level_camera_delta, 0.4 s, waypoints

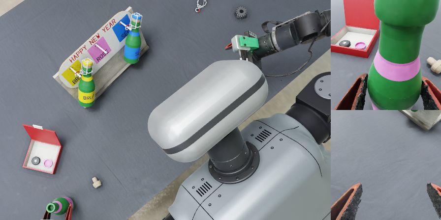R 200 867 369, -71 70 -6, -7 1 100, 68. L -322 996 -64, 2 35 94, 100 -1 -2, 52. Camera 1064, 0 97 24, 100 0 0

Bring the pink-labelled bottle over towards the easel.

R500500500500500500501 L498466499501500501458
